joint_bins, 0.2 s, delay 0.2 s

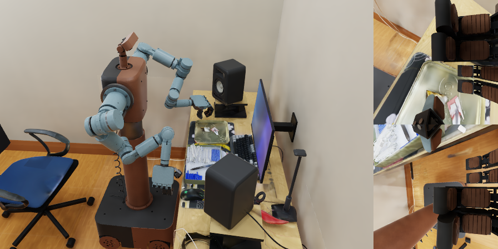R joints 111 -117 66 86 -47 -129 -81, 286 -298 30, 14 82 -56, 47 45 76, 63, tips -74 -67 113, -88 -140 119, -65 -154 116, -14 -82 62, 5 -92 53. L joints -155 -97 16 85 1 -125 81, 415 269 89, -18 7 -98, 61 79 -6, 39, tips -73 77 106, -77 126 112, -53 136 111, -12 82 60, 8 92 54. Camera 495 -1561 1272, -9 82 -56, 99 10 0

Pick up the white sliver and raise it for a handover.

145 131 155 110 145 132 138 81 128 127 127 130 131 127 129 131 128 128 128 128 128 128 128 128 128 128 128 128 128 128 73 128 128 128 128 128 128 128 128 128 128 128 128 128 128 128
